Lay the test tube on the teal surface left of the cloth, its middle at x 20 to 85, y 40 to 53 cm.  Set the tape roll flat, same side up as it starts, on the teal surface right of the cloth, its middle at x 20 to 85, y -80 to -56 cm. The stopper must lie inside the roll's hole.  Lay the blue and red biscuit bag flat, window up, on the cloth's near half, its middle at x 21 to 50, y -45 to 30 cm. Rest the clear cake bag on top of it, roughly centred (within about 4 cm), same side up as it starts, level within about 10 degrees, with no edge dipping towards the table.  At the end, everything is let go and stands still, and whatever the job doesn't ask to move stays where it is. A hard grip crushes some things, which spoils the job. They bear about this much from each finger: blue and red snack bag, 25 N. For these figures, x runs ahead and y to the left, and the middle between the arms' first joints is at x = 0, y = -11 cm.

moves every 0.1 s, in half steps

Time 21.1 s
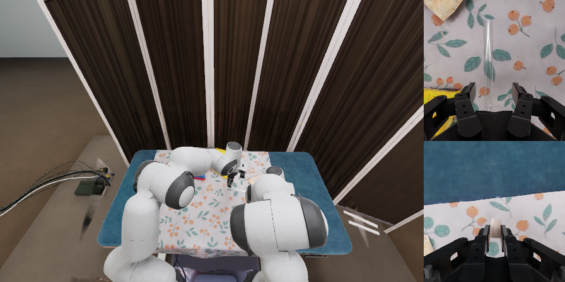C546 R588757368525597497487500401015e534619293 L524759407500600500472500404052e456635330

R621508537 L523540517
R621516537 L507518508
R603516534e572512564 L501502504
R586518528e540518562 L500494502
R594532530e526532581 L500496500
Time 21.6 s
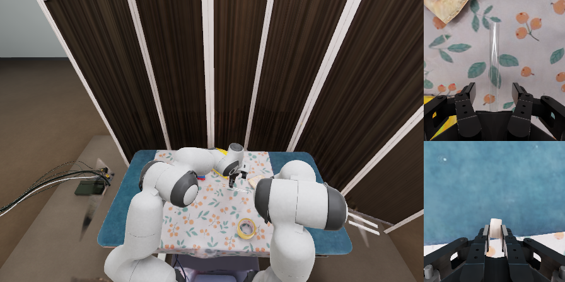C546 R611760375526597497487500401015e551620307 L526762409500600500472500404052e458639333

R572532519e516528569
R573548521e513542586
R550564516
R534572513
R505558505
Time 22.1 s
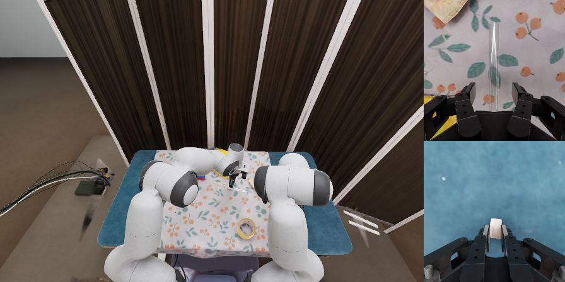C546 R625773378526597497487500401015e554629325 L526763409500600500472500404052e458639333

R499538504e486530538
R500514500e482516519
R498506502
hold
R503498496
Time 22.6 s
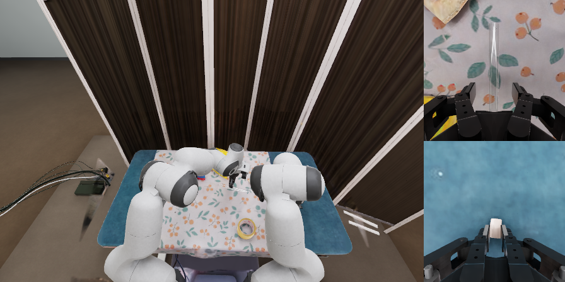C546 R624776379526597497487500401015e553633330 L526763409500600500472500404052e458639333

hold
hold
hold
hold
hold
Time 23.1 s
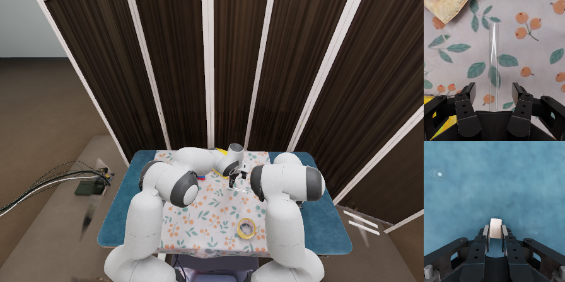C546 R624776378526597497487500401015e553633329 L526763409500600500473500404052e459639334

R500500498500500500533 L498528500
R500500500500500500533 L498558498
R500500500500500500532 L500574500
R500498500500500500523e480508506 L504564503
R500468500500500500515e468492487 L503530507
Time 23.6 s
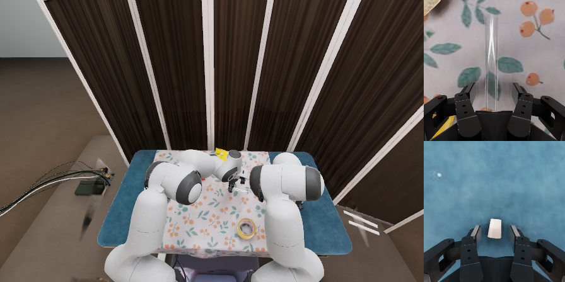C546 R625775378526597497487500401044e552632328 L526776408500600499473500404052e461644338

R500440502500500500507 L501514504
R498406502 L500506502500500500460
R501390494 L500504502500500500460
R499408494 L502504502500500500460
R495436497 L502502502500500500461
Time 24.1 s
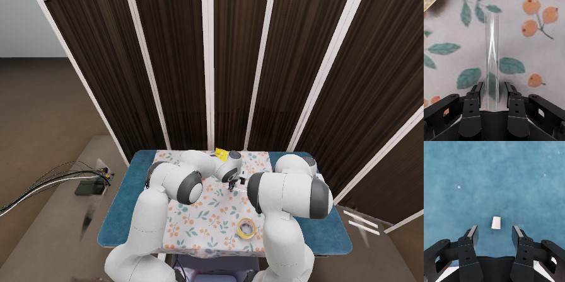C546 R625754379525597497487501401047e547623314 L526777408500600499473500404029e461645338

R499472496 L502480502500500500470
R500490498 L500456502500500500480
Re493504505 L498444498500500502482
Re493504505 L497450495500500502482
L501480496498500500482
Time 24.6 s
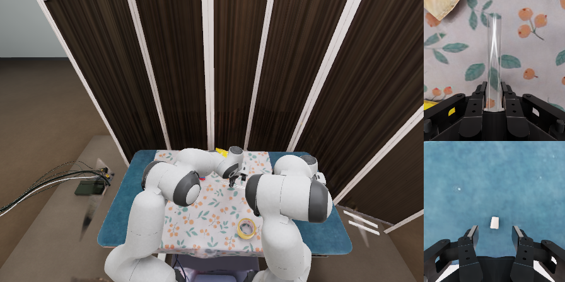C546 R625751378525597497487500401047e545622311 L526767409500600500473500404018e460641335

hold
hold
hold
hold
hold
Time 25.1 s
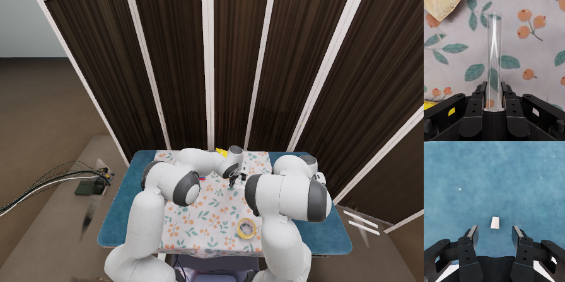C546 R625751378525597497487500401047e544622311 L526767409500600500473500404018e459640334

hold
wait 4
R467500491500500502500 L494472499
R437500481501500506500 L488442500
R398500471502500509500 L439432498502490500490
R428500475503500507500 L444466494500490500490
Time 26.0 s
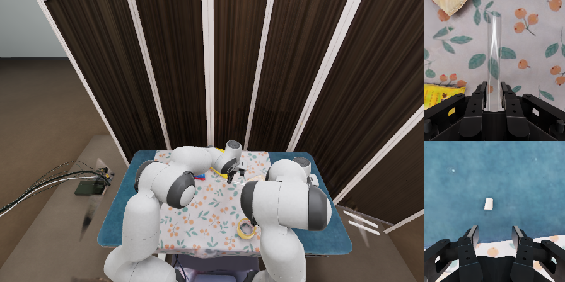C546 R611751375522598498488500401047e539620303 L520757409500600500476500403018e455635330

R412498470500500508500 L420486493500486500490
R387498462500502510500 L405490497500470500490
R351498453501500513500 L362478498502454500490
R349496450502500511500 L348488495502456500490
R359496450501502515500 L363502492502460500490
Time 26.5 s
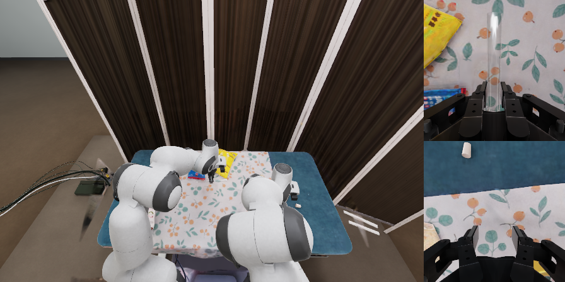C546 R579751365512599498487500401047e523622284 L489755409500600499509499400018e445626322

R360498455501502516500e465514393 L369504493502462500490
R360502455503500515500e480516390 L362498496502462498490
R371510455501500513500 L358496495500462498490
R382516457501502513500 L362498496500462500490
R422526472500502508500 L366500497502462500490
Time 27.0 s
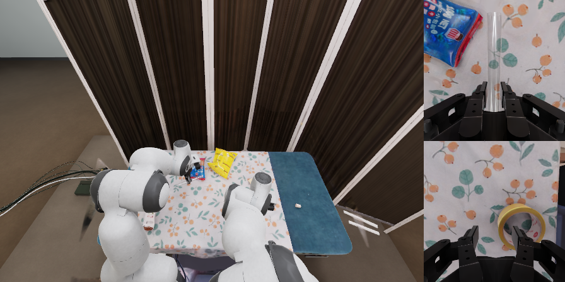C546 R546753355500600500487500401047e518625261 L453755409500600499544499410018e437622316

R451534482 L364500496502462500490
R486526491 L362500496502464500490
R494510499 L364498496500464500490
L366498497500462500490
L364498496500462500490
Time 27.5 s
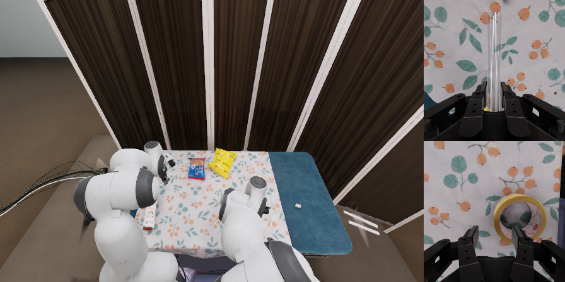C546 R542756354500600501487501401047e519625262 L416755408500600500572500431018e429622315

R499502496 L363498500500462500490
R499502496e489506496 L365500502500462500490
Re489508496 L365504502500462500490
L363506500500460502490
L369520499500454500490
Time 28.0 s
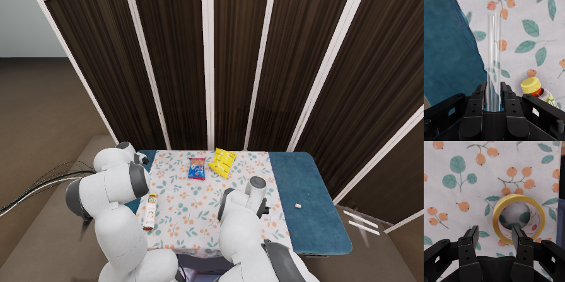C546 R542756354500600500487500401047e518626261 L379755407500600500593500463018e420625320

L377530503500450500490
L401554504500470500490
L422568504500492502490
L462574504
Re485510495 L481570502
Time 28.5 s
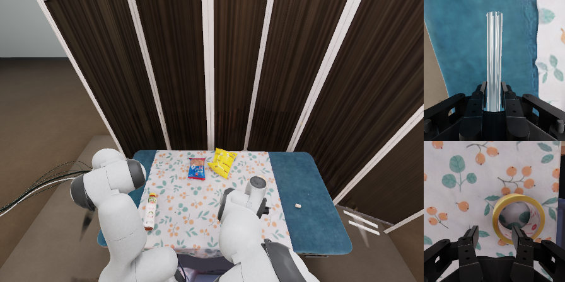C546 R542756354499600500487500401047e518626261 L359771407500600499598500480018e412635332

Re485510495 L497548504
L497532504
L498510502
hold
hold
hold
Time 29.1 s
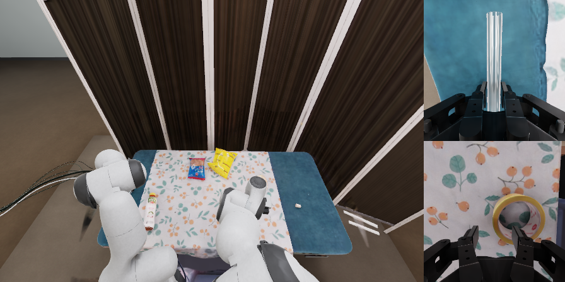C546 R542756354500600500487500401047e516627261 L358777408500600500598500480018e410639335

R502530498 L500498500500500500529
R504560499498500498500 L500498500500500500529
R506572501 L500498500500500500529
R503560507 L500498500500500500521
R501536506 L500468500500500500512
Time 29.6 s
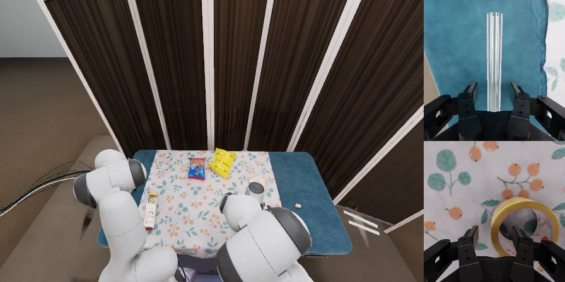C546 R543769353500600499487499401047e523621279 L358776408500600500598500480046e411638334

R500522502 L500438500
R502508502500498498460 L501400496
R500504500500498498460 L501390494
R500502502500500500460e484506497 L501414494
R500502500500500500465e482508496 L501440496
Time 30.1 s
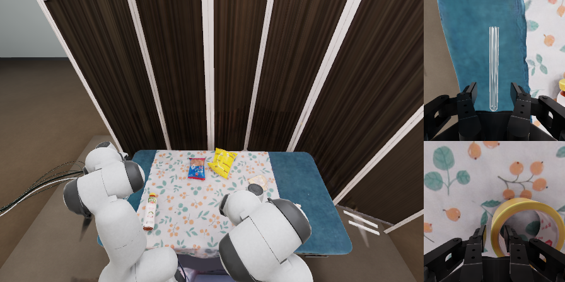C546 R543771354501600500487500401022e525621283 L358753408500600501598500480048e414629324

R500502502500500500474 L498480498
R500500500500500500482 L500496500
R500478500500500500488
R500454500500500500488
R498446500500500500488
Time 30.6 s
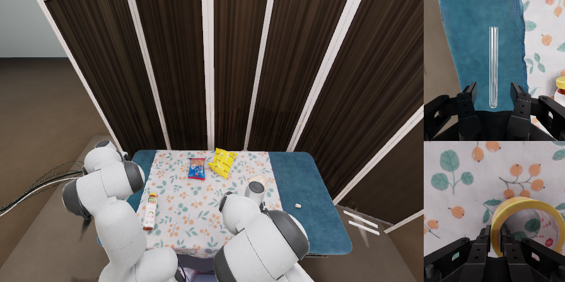C546 R542766354500600500487500401011e521622276 L359752408500600500598500480048e415628323

R498454498
R504476499e478516461
R504490501e487510485
hold
hold
